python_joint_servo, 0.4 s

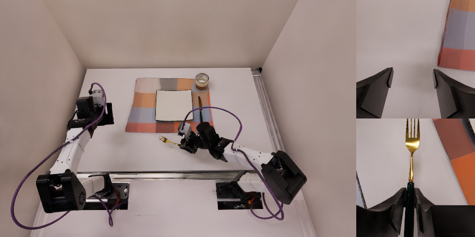R joints 42 71 28 7 -23 -15, 199 -44 80, 28 80 -53, 94 -34 -1, 12. L joints 5 66 48 -26 2 1, 317 332 150, 73 4 -69, 5 -100 0, 60. Camera -170 -28 966, 51 0 -86, -1 -100 -1
right.servo_j([0.733, 1.233, 0.486, 0.126, -0.405, -0.262])
right.gripper.move(0.012)
left.servo_j([0.084, 1.151, 0.846, -0.448, 0.028, 0.015])
left.gripper.move(0.060)

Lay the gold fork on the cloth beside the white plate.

right.servo_j([0.787, 1.275, 0.567, 0.125, -0.254, -0.148])
right.gripper.move(0.000)
